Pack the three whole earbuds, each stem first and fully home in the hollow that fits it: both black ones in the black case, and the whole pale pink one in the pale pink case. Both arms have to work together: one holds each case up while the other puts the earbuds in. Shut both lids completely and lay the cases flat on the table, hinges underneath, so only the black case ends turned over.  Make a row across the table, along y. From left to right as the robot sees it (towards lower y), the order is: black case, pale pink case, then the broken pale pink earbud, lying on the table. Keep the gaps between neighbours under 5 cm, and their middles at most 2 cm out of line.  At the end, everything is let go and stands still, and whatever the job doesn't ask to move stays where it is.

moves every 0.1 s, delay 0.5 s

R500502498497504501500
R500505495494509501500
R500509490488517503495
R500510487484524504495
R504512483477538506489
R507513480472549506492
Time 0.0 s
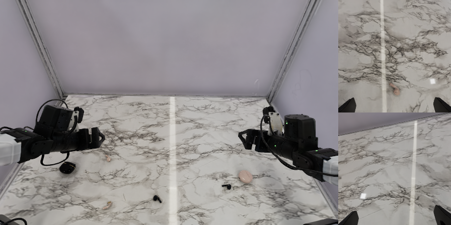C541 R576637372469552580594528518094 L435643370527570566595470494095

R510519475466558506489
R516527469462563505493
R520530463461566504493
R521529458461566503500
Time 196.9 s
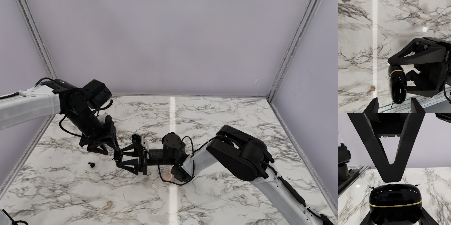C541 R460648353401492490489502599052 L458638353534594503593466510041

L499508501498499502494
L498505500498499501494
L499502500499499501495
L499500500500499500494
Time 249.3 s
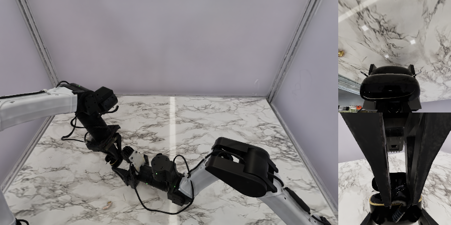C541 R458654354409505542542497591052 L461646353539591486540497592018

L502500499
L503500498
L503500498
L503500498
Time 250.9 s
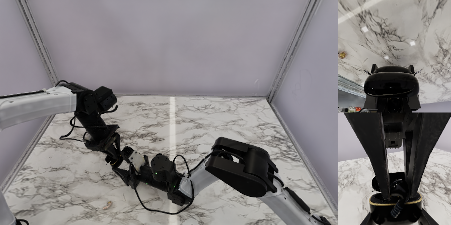C541 R458655354410506542542497591052 L460646353538591485539498592018

L495484499514522499500
L494487499516525499500
L494488499518527499500
L494491499516526499500
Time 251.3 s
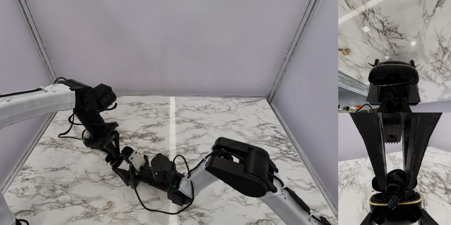C541 R458655354410506542542497591052 L460642353538591485541498591018

L494494498515524500500
L493498498512521500500
L493501497510519501500
L494501499508514501500
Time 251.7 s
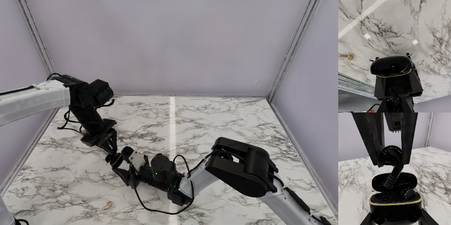C541 R458655354410506542542497591052 L458638353536593490557487581018

L495502499506511501500
L497502498504508500500
L499501498503506500500
L500501499502504500500
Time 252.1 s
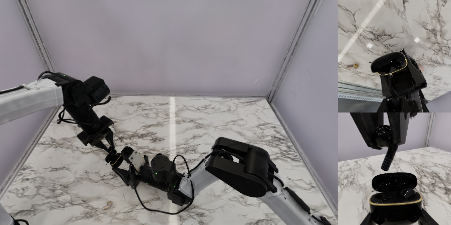C541 R458655354410506542542497591052 L456636353535593494570478568018

L501501499502504500500
L502501499502504500500
L502501499502503500500
hold
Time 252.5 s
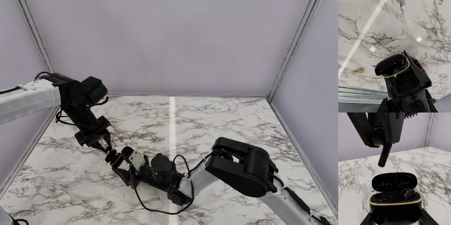C541 R458655354410506542542497591052 L455636353534594494574476562017

hold
L501499502
L502499502
L502500502
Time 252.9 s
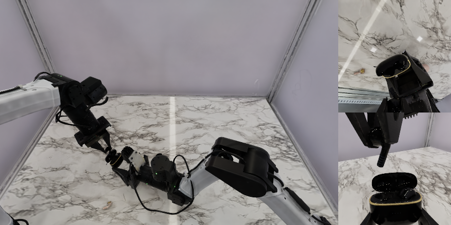C541 R458655354410506542542497591052 L454636352534594494576476561017

L502500502
hold
hold
hold
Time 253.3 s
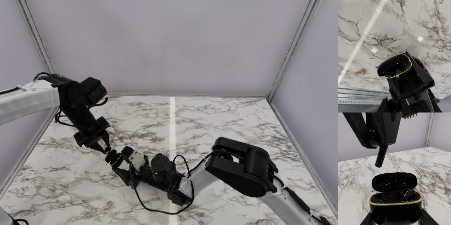C541 R458655354410506542542497591052 L454636352534594495576476560017

hold
hold
L501502499500499499500
L501503499502499499500
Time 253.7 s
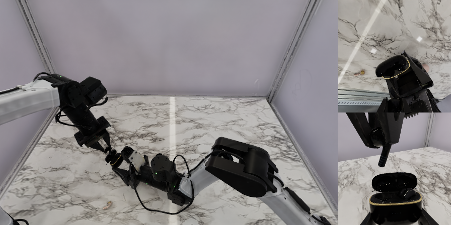C541 R458655354410506542542497591052 L454636353534594496576475560017

L502507498503498499500
L504508498504497499500
L505505500504497499500
L505505502504497499500
L505505503503497498500
L504508502503497499500
L504507501502498499500
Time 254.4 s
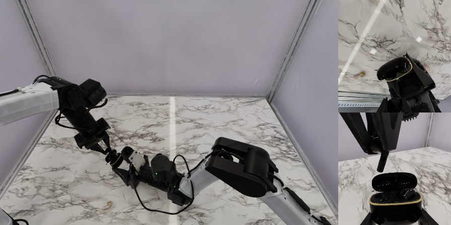C541 R458655354410506542542497591052 L454638352535594497576474560017

L504505502
L504503502
L503501502
L503501500
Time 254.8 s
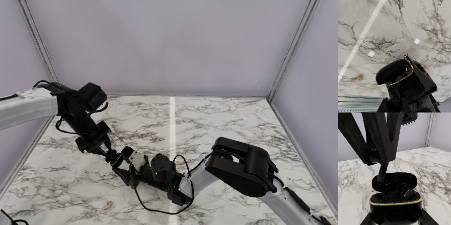C541 R458655354410506542542497591052 L455641352535594500575472560017

L502500500
hold
hold
hold
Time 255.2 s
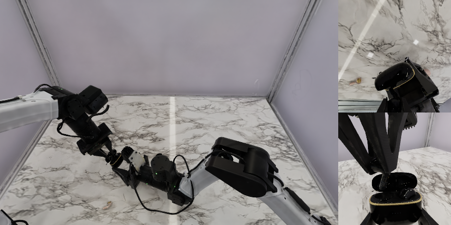C541 R458655354410506542542497591052 L455642352535593502575471560017

L502501500
L502503499
L503506499
L503509499
L504508500
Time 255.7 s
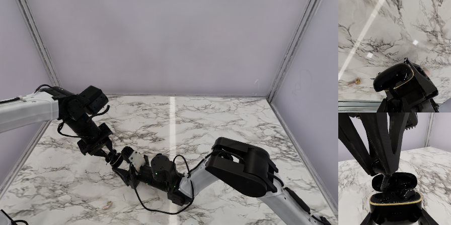C541 R458655354410506542542497591052 L456642352536593502574470560017

L504507501
L503505502
L502504502
L503503501
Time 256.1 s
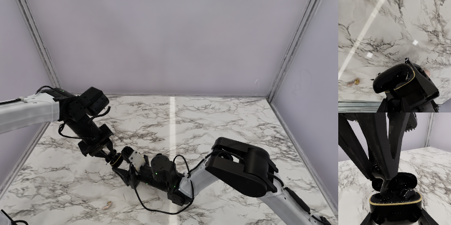C541 R458655354410506542542497591052 L456644351535593502574471560017

L504502500
L504501499
L504501500
L503502500
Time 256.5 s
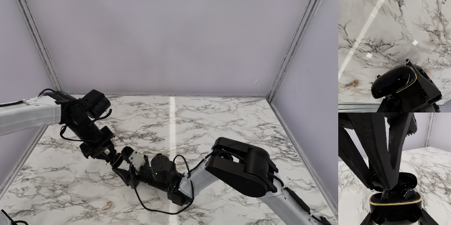C541 R458655354410506542542497591052 L457645351536593503574470560017

L503503500
L502504500
L502506500
L501508500
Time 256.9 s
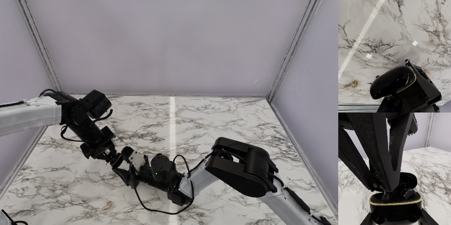C541 R458655354410506542542497591052 L458645351535594503574470560017

L501509500
L501508500
L501507500
L501506500
R500498500 L501505500
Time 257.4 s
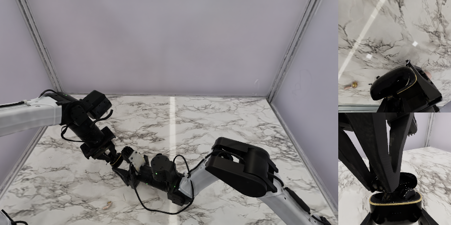C541 R458655354410506542542497591052 L457646351535594503574470561017

R500497500 L501504500
R500496500 L501504500
R500497500 L501504500
R500497500 L500503500
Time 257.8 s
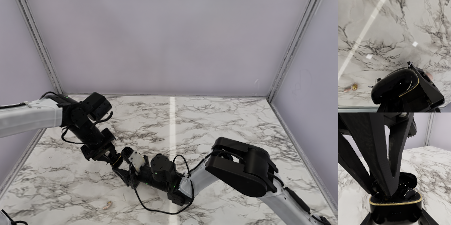C541 R458656354410508542542497591052 L457647351535594504574470560017

R499496500 L500503500
R499496500 L500503500
R499496500 L501503500
R500496501 L501503499
R499496501 L501502499
R499495501
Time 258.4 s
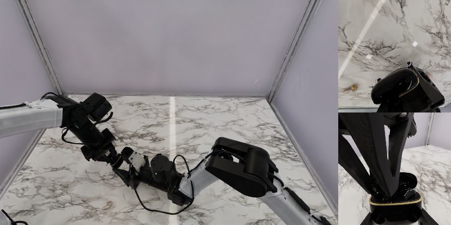C541 R458656354410508542542497591052 L457647351535594504574470560017

R498495500
R499495500
R499495500
R499495500
R499495500
